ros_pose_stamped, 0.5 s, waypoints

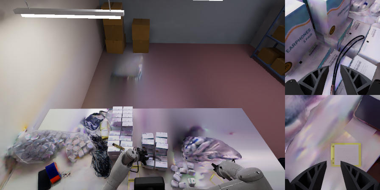R 236 -593 121, 17 -20 -96, -76 -65 0, 25. L 384 -39 115, 29 -61 -74, -90 -43 0, 30. Camera -68 49 1320, 70 -4 -71, -3 -100 3
right_pose: {position: {x: 0.2361, y: -0.5926, z: 0.1206}, orientation: {x: 0.900, y: -0.416, z: 0.121, w: 0.055}}
right_gripper: {position: 0.0250}
left_pose: {position: {x: 0.3842, y: -0.0391, z: 0.1153}, orientation: {x: 0.789, y: -0.498, z: 0.305, w: 0.193}}
left_gripper: {position: 0.0303}

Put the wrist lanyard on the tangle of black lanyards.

right_pose: {position: {x: 0.2362, y: -0.5928, z: 0.1207}, orientation: {x: 0.899, y: -0.416, z: 0.121, w: 0.055}}
right_gripper: {position: 0.0244}
left_pose: {position: {x: 0.3836, y: -0.0392, z: 0.0937}, orientation: {x: 0.790, y: -0.496, z: 0.304, w: 0.193}}
left_gripper: {position: 0.0296}
